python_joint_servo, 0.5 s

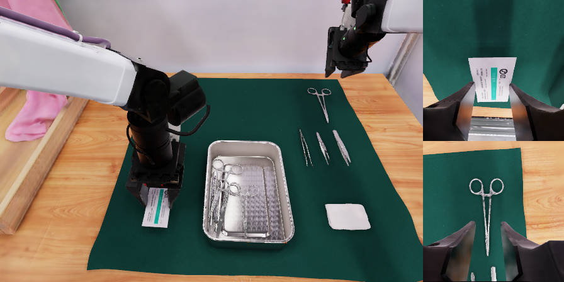R joints 0 127 105 -23 4 4, 575 -314 108, 70 -7 -71, -10 -99 0, 35. L joints -41 105 68 -51 -6 -39, 226 103 43, 9 5 -99, -2 -100 -5, 45. Camera -69 -10 494, 71 2 -70, 2 -100 -1
right.servo_j([0.002, 2.209, 1.834, -0.407, 0.073, 0.070])
right.gripper.move(0.035)
left.servo_j([-0.712, 1.829, 1.191, -0.887, -0.103, -0.684])
left.gripper.move(0.045)

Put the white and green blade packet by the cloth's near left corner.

right.gripper.move(0.034)
left.servo_j([-0.676, 1.808, 1.083, -0.771, -0.073, -0.644])
left.gripper.move(0.035)
